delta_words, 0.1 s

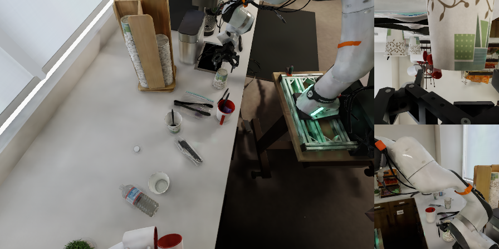R 200 732 712, -25 28 -93, 97 1 -26, 88. Camera 857, 0 89 45, 100 0 0

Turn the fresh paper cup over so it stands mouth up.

R left 1 down 14 away 3 tipnear 5 tipleft 1 open 1
